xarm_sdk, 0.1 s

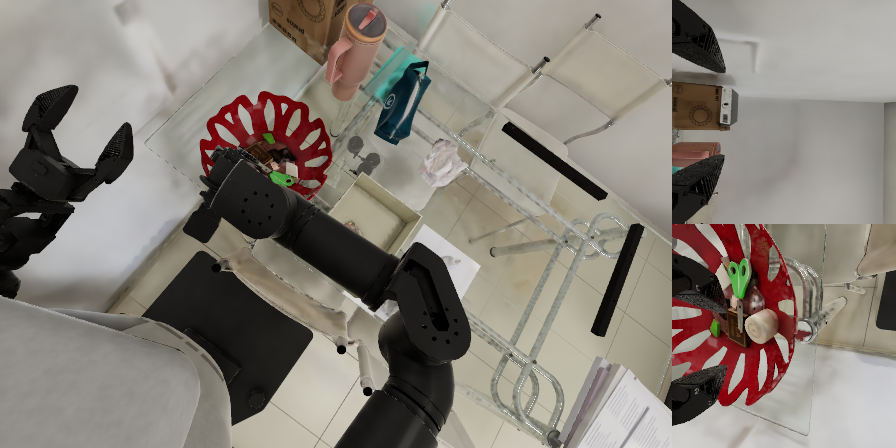R 403 173 151, 31 33 -89, -15 94 29, 62. L 304 313 375, 96 3 29, 2 -100 3, 92. Camera 241 -66 855, 26 -2 -97, 58 -80 17
right.set_servo_cartesian([403.5, 173.4, 151.2, 161.8, 20.1, -177.7])
right.set_gripper_position(570)
left.set_servo_cartesian([303.7, 313.0, 375.1, 5.2, -73.0, 176.3])
left.set_gripper_position(850)

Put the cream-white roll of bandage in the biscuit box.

right.set_servo_cartesian([407.6, 177.7, 111.3, 162.5, 19.9, -177.5])
right.set_gripper_position(625)
left.set_servo_cartesian([303.7, 312.9, 375.1, 5.0, -73.0, 176.4])
